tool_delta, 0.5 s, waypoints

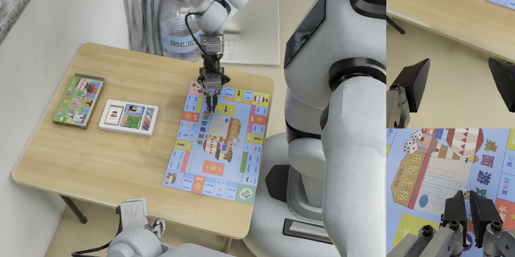R 55 1042 699, 2 81 -59, -100 0 -3, 9. L -131 958 303, -7 87 49, 99 0 13, 61. Camera 1101, -1 86 52, 100 1 0

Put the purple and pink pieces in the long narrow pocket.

R471651481489500515496 L500500500500500500499
